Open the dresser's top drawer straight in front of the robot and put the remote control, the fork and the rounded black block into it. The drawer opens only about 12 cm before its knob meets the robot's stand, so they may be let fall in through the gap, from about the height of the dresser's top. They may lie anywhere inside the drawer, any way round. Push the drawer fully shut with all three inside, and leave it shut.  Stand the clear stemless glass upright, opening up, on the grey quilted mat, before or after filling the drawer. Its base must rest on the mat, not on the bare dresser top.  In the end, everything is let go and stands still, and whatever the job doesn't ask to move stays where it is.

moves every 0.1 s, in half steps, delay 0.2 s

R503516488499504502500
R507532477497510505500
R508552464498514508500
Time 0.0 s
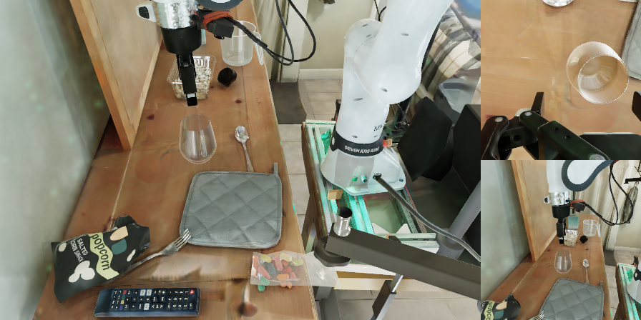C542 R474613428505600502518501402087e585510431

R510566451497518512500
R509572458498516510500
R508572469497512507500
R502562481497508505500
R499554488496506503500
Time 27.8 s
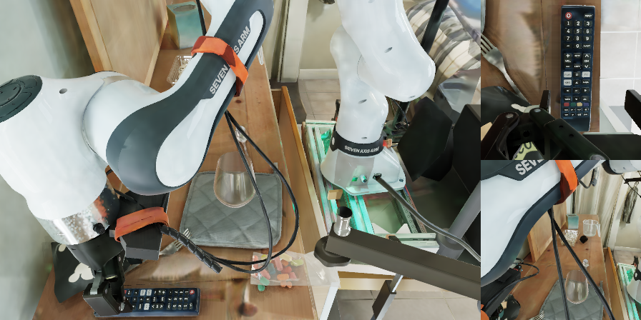C542 R459634321514599501502501400076e531529401

R502496505
R502498505
R505498504
R505498504
R505498504
R505498504
R505498504
R505500504
R505500504
R503500504
hold
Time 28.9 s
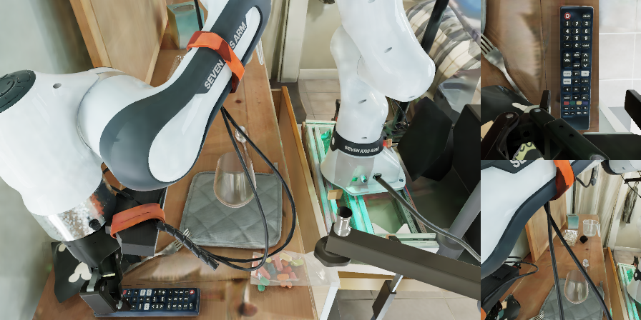C542 R459633321514599500501500400076e531529402

hold
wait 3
R500518500
R504536500
R507556499
R506572496
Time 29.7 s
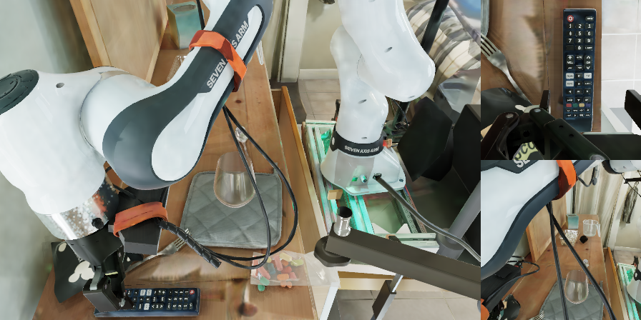C542 R460633322515599501502501400076e532529402

R503576493
R500576491
R497568488
R495558487
R493546486
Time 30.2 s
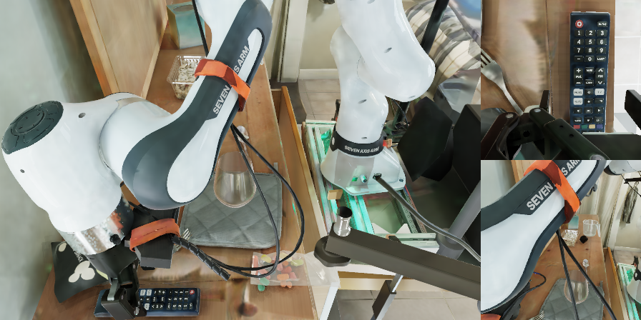C542 R462644324516599501501501400076e531530401

R493536486
R491526487
R489518486
R489514486
R489514486
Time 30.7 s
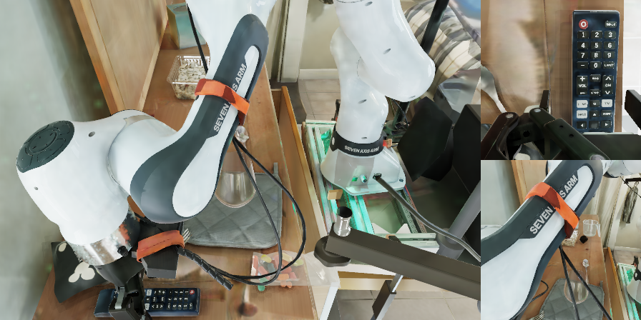C542 R463649324516599500501500400076e529532401

R489514486
R489514486
R490512489
R491510491
R491504496
R493500497
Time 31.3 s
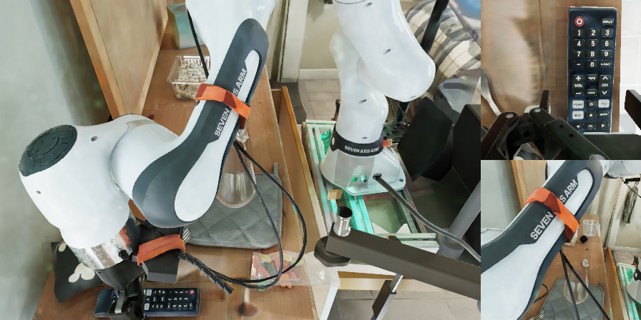C542 R463651323515599499501499400076e529532400

R493498497
R495496497
hold
hold
hold
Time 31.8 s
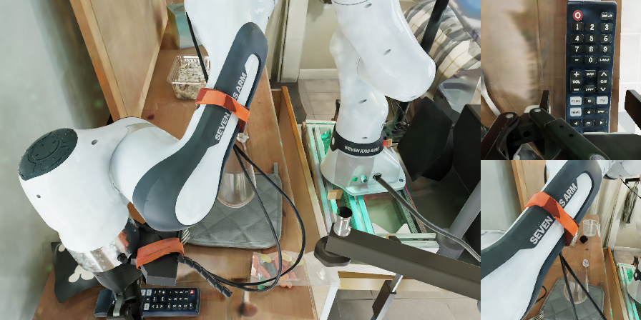C542 R462651322514599500502500400076e528533399

hold
R504500502
hold
hold
hold
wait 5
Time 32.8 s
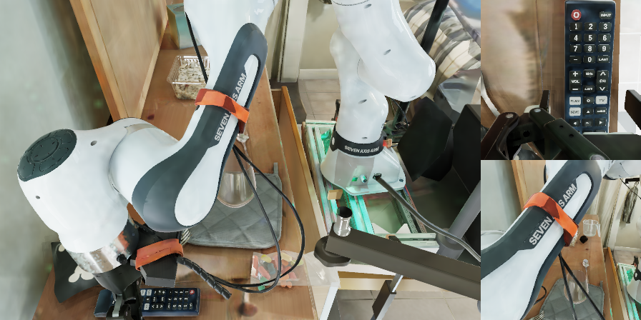C542 R462651322514599500501500400076e528533399

R500498500500502500460
R500498500500502500460
R500498500500500500460
R502498501500500500460
R502498501500500500460
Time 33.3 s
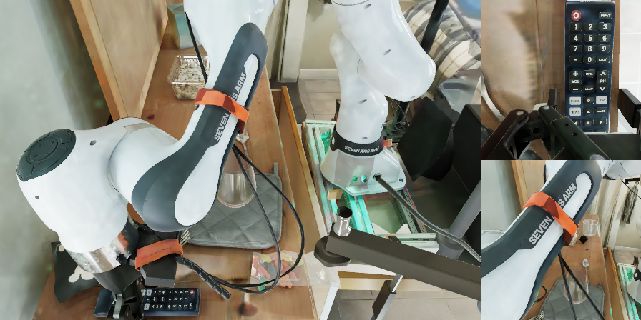C542 R462651322514599500501500400059e528533399

R502498501500500500460
R502478501500500500460
R503456504500500500460
R506412505500500500460
R512374508
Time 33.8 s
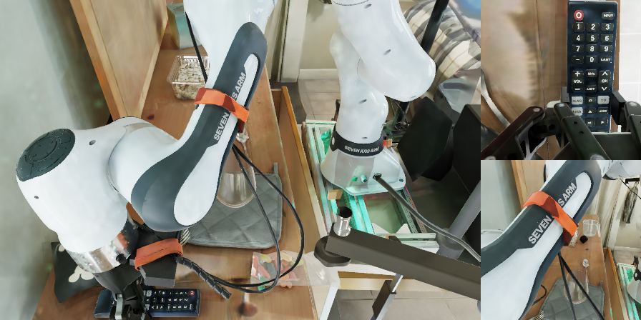C542 R462651322514599500501500400042e529532400

R543354521500486500490
R573350532499472497490
R615384552501452494490
R644420570502436492490
R663454586502426490490
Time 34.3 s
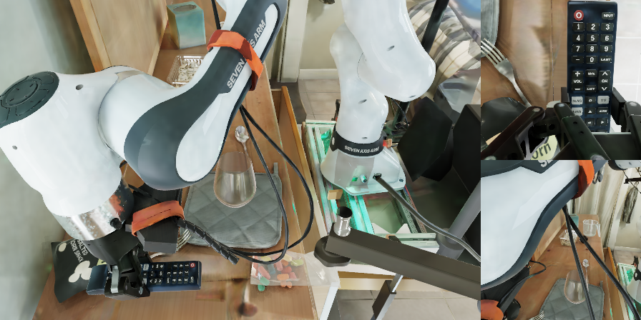C542 R467628325514599505511504401042e538525404

R670472594502422490490
R668482604502420490490
R664488611502418490490
R658496619502416490490
R654502624501414489490
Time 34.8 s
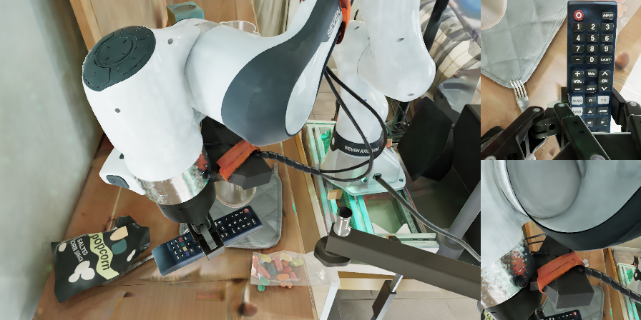C542 R491621336515598516552506415042e555515411

R647512629500414491490
R641520633502414492490
R633526634501414494490
R627530633499414493490
R614544623496420494490
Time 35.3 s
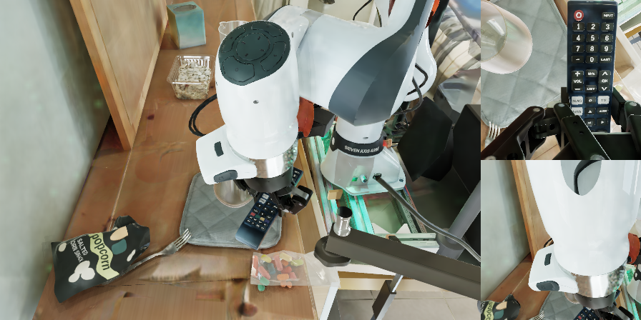C542 R517623356511595529588504453042e578510422

R601558614495428496490
R572582587492446498490
R547600564489462499490
R523604540489476499490
R510602525489486499490
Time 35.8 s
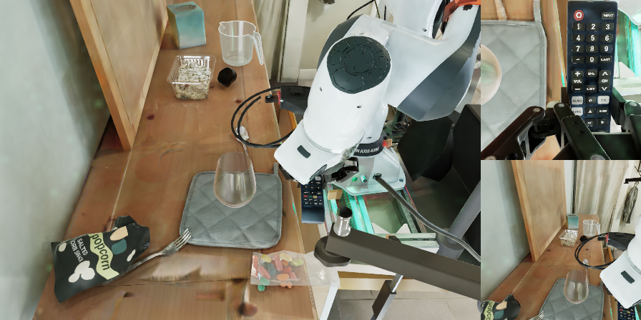C542 R537631375501593537600501496042e597513436

R506588512490492498490
R503578504490494498490
R500564500492496498490
R498552499494498499490
R496536500494500499490
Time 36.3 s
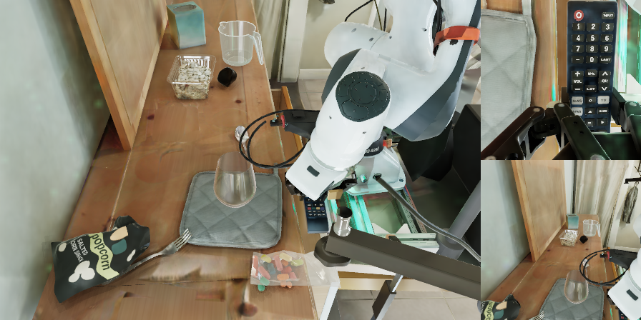C542 R540647380499594535600500503042e596512436

R494524499495500502490
R491516500494500504490
R491512500494500504490
R491510500494500504490
R491510500494500504490
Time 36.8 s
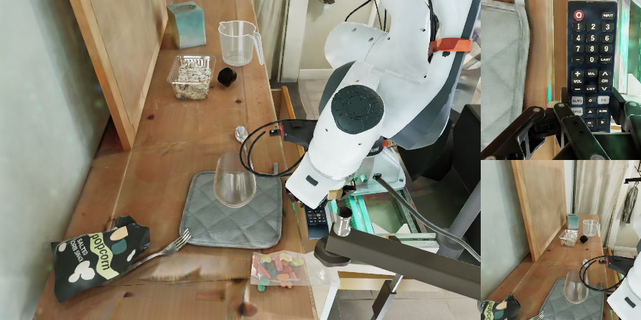C542 R540651380500594535600498504042e593511432

R493508501
R496504503
hold
hold
hold
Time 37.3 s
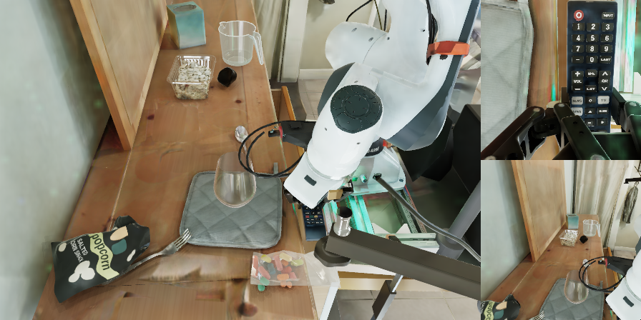C542 R539652380499594533600500503042e593511432

R501496498
hold
hold
hold
hold
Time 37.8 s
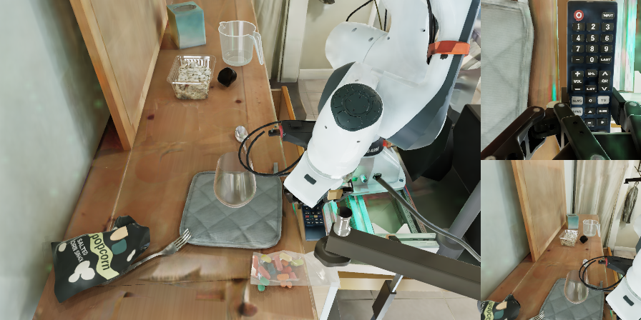C542 R539652380498595532600501503042e594512432

hold
hold
R502500501500500500519
R502500501500500500519
R500500500500500500519
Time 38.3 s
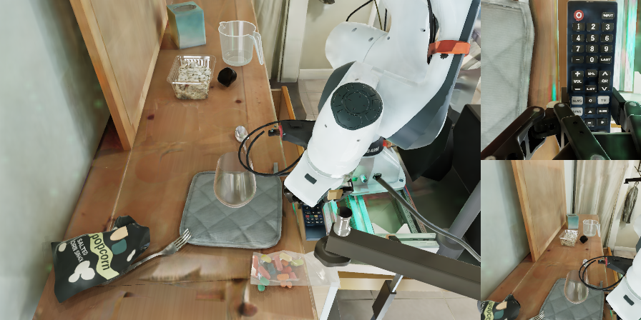C542 R539652380498595532600500504042e594512433

R500498500500500500513
R500480496494506499500
R500460491487510500500
R495420482475518501500
R492386479465524503500
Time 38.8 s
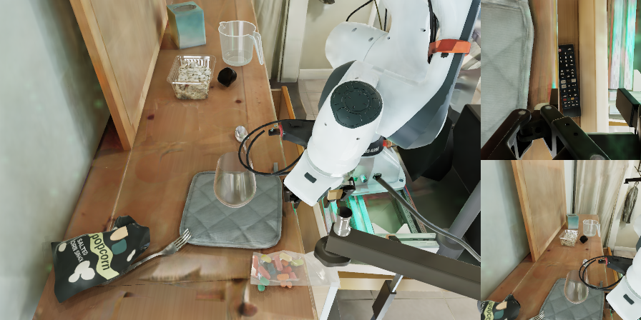C542 R539651379499595530600500502061e596512434

R471368464460534505494
R451362450458540509494
R422386436465546508492
R398410430475550506500
R379436423481556502492
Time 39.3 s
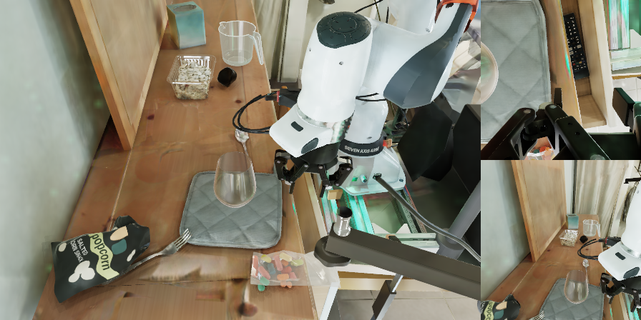C542 R533633372498600507599503484054e607518446

R364452413484558501500
R351474412482558500492
R343492412481558502495
R337518425480558506490
R333538436478558509494
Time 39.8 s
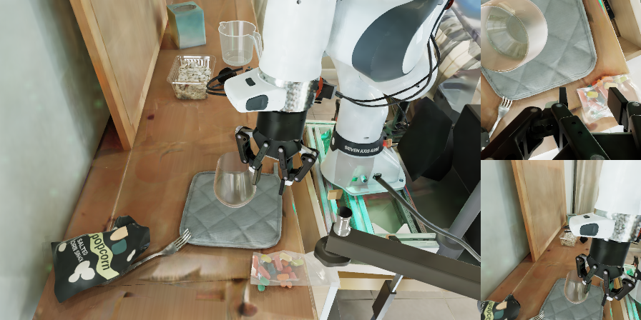C542 R511618360491599492589505454043e603515440

R337558451477554511490
R341568462477550511494
R362580470481540511493
R381588475484530510500
R409590477487520509500
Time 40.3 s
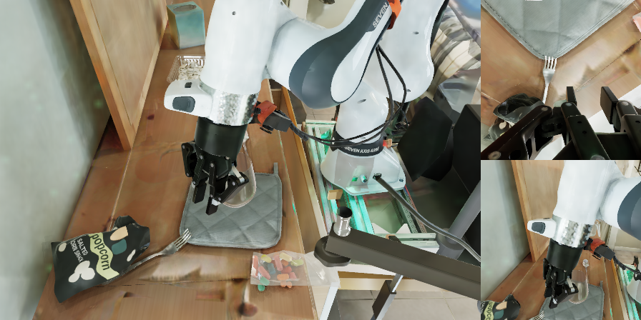C542 R483622353477595481569502428030e585510427

R431586478490512506500
R449572480491506505500
R463560480495504502500
R474542481
R481528484
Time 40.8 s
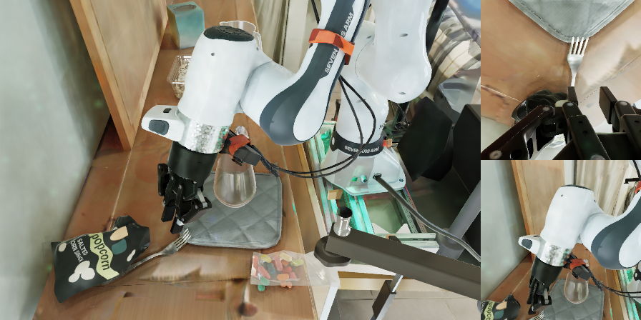C542 R469634352468592476562501422028e567511421

R487520485
R488516488
R490518489
R492518489
R494518490
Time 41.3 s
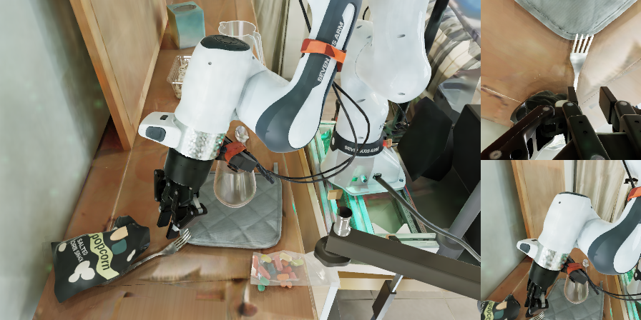C542 R467636351467591475562501422028e563511419

R494514493
R495508496
R496504498
hold
R501496503
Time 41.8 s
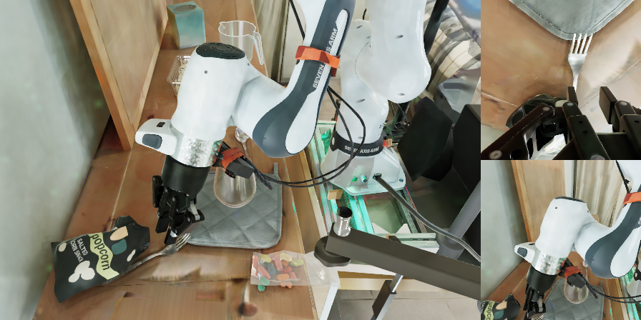C542 R466639349468592475561500421028e560512418

R503496504
R503496504
R495512502
R487528500
R479546497
R475560492
R475562488
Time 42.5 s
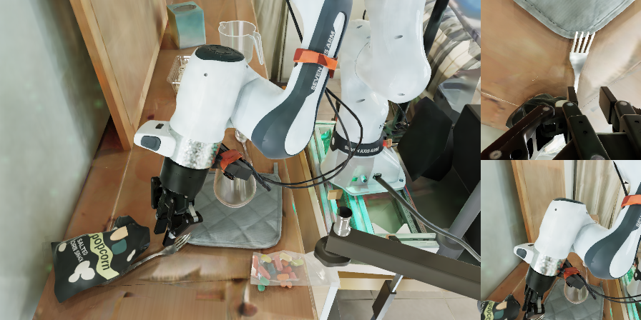C542 R465640349467591476561501421028e558513418

R478558481
R485546480
R490534480
R492520485
R494510488
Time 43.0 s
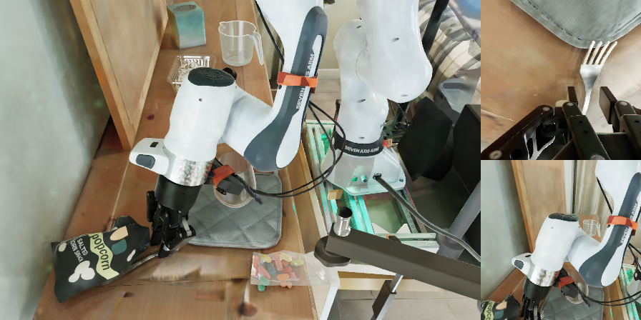C542 R462649349468591476561501421028e548516415

R497504492
R498502495
R500504496
R500504496
R500504496
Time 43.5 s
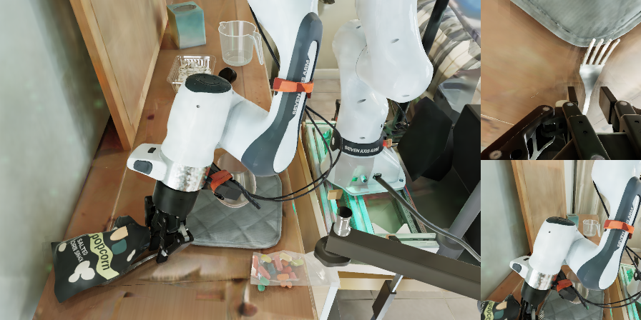C542 R461651348468591475561500421028e546517414

R500504496
hold
hold
hold
hold
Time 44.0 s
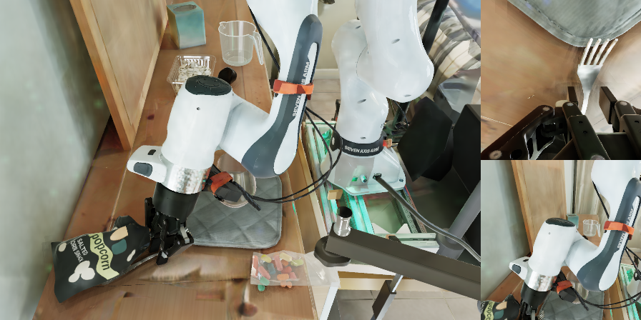C542 R461651347468591476561500421028e546517413

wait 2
R502498501500500500471
R502498501500500500471
R502498501500500500474
R502498501500500500483
R509494491500500500491
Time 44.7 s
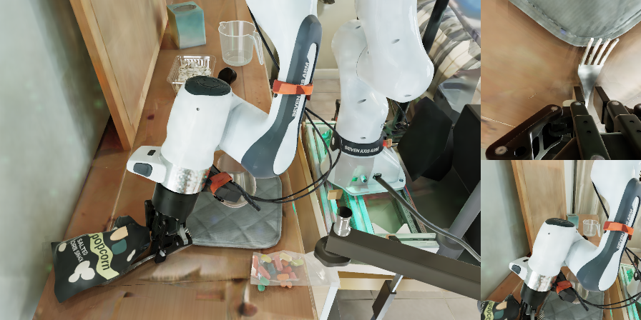C542 R461652347468591475561500421013e546517413

R518490480500500500491
R530488465500500500491
R537486455
R535452459503498499491
R531418468505494498491
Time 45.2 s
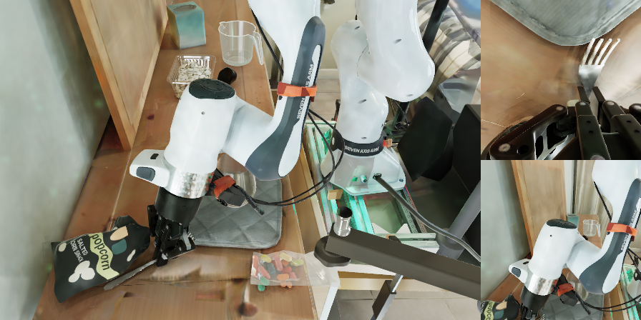C542 R464651342468591475562500421009e548517413

R527372486511490496491
R529340500516484494491
R560336522525470490491
R595348538531460486491
R634384553535450481491
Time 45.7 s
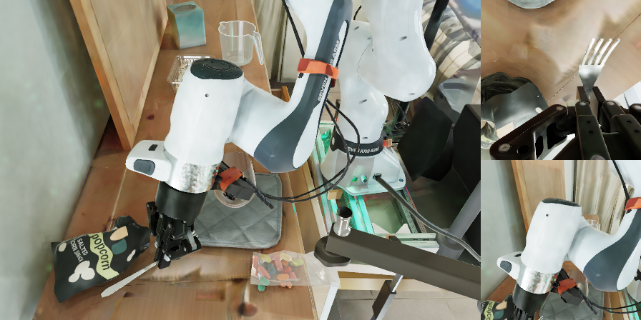C542 R467636336470593477565502424009e557514415

R660416560538442480491
R673446569539440479491
R680464579539440479491
R677482593537442478491
R673492602534444479491
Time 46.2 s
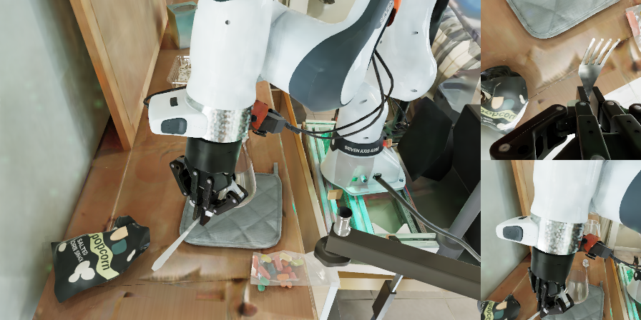C542 R488616343484598493585510448009e579510426

R666502612532448480491
R661510618529450481491
R657522621527452480491
R653530621526454482491
R634558605521460483491
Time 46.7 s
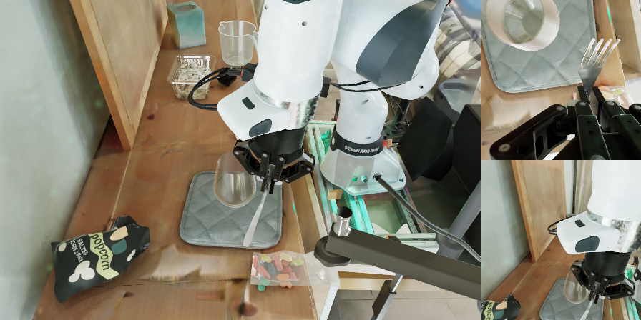C542 R516616360494599513598508480009e594512437

R615584590516466485491
R582606565510476489491
R556616546504484491491
R533612524499490493491
R524604514496494494491
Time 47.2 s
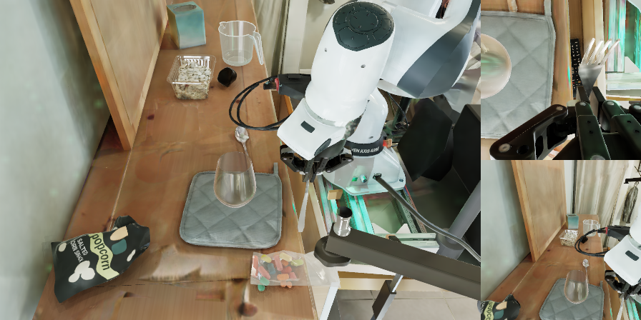C542 R536630377497596527600503501009e602515446

R519590507496496494491
R516580503498498495491
R514564502498500495491
R513550502
R508532502
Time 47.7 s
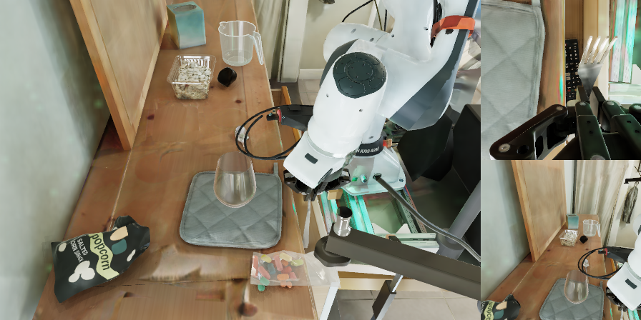C542 R538646379497596526600502505009e598513441

R505520503
R505510504
R505506504
R505506504
R505504504
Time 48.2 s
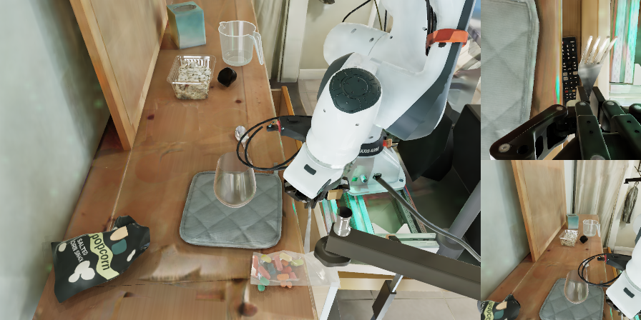C542 R538650378498596526600501505009e595512438

R505504504
R505504504
hold
hold
hold
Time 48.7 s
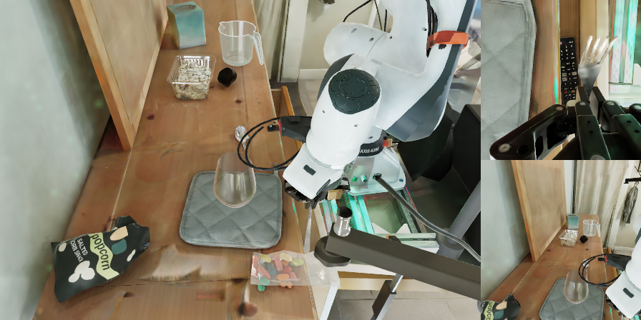C542 R539650379499597526600501503009e595512437

hold
hold
hold
hold
hold
hold
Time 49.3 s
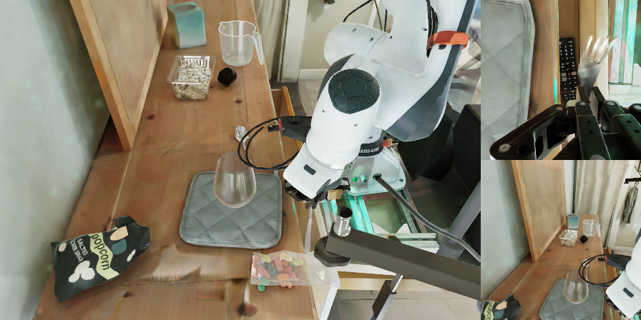C542 R539650379499597526600501503009e596512437

hold
hold
hold
R500500500501500498530
R500500500501500498530
R500498500501500498529
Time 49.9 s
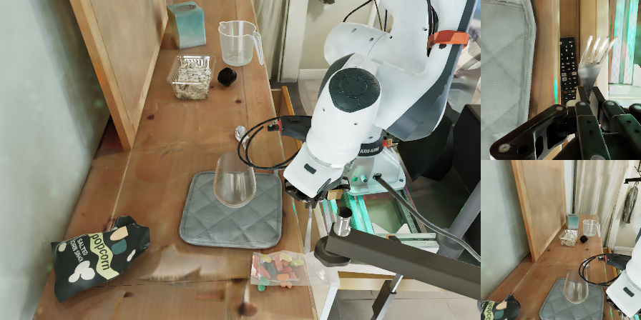C542 R539650379498597526600501504009e596512438

R500498500501500498521
R499480506500500500520
R498460513500500500511
R494422532501504498520
R489390550501508498515
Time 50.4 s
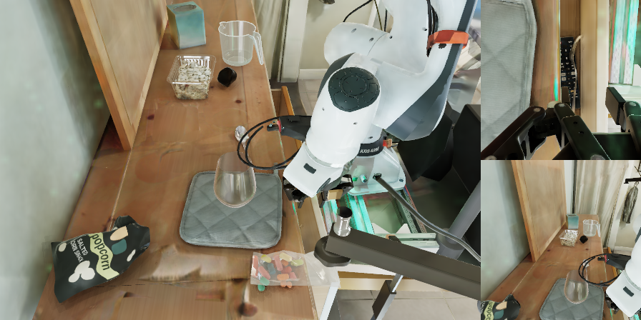C542 R539650379499597525600500504044e597513439

R472390578500530496522
R456404603498550495513
R442436623497566492512
R435460633501574489505
R433476641503578488509
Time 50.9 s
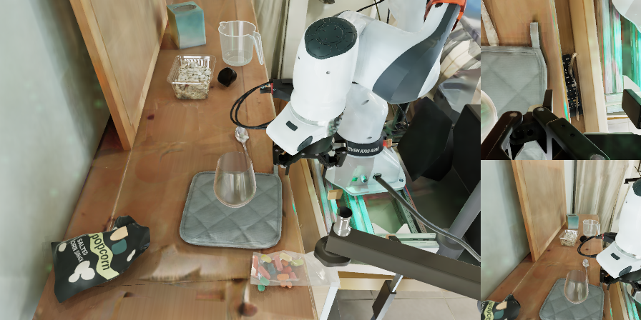C542 R535635390506597524599497487072e608518448

R434484644504582486500
R436482649505584489507
R435480651507584490500
R441480658509582495505
R445480662508578497500
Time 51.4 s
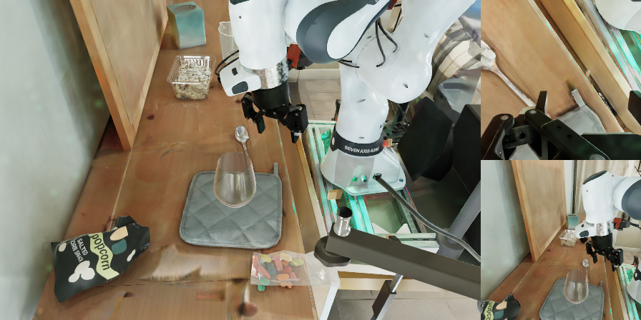C542 R523631415522597512581489442083e614520442

R454482666510572502500
R457482670510568507500
R461484672509562513500
R462486674509560518500
R465486676511558519500
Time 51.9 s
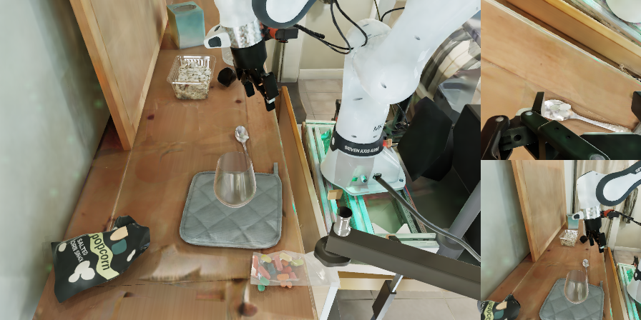C542 R514628444522598501548490413086e611518434

R467488677511558519500
R467490677511556519500
R466492679510556516500
R456502676510546511500
R447512672508538506500
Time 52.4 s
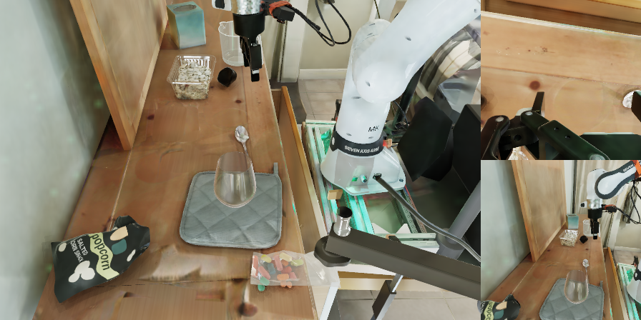C542 R509624474505600496516496401086e608516431

R436526653508524502500
R429536637506514496500
R427540612503504493500
R429540593502500490500
R440536575504498491500
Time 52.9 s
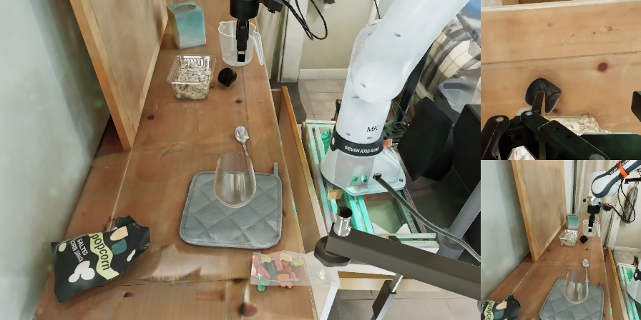C542 R501624500496600499497498400086e594512436

R451530561503498493500
R466522544503498493500
R477516529
R483510521
R487508514
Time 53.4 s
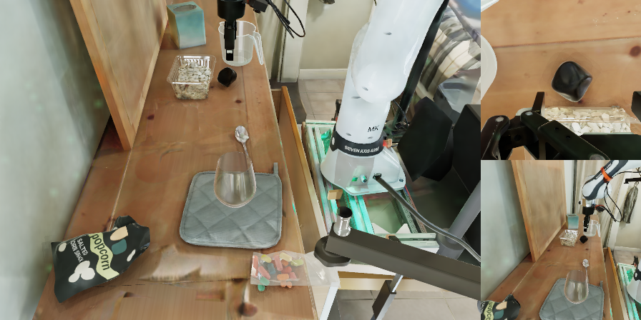C542 R494628510498600499498499400086e578510442

R489508510
R489508510
R491508509
R492508507
R496506505
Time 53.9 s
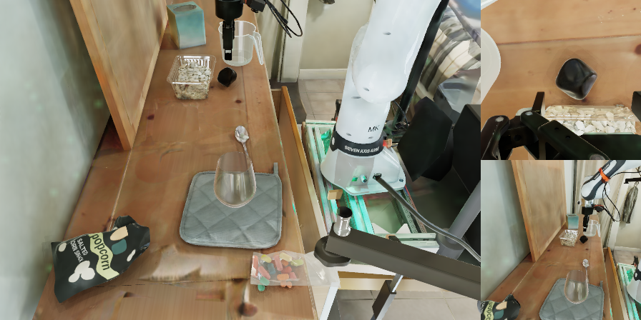C542 R493629512499600499499499400086e576510442

R498502504
hold
hold
hold
R502498496
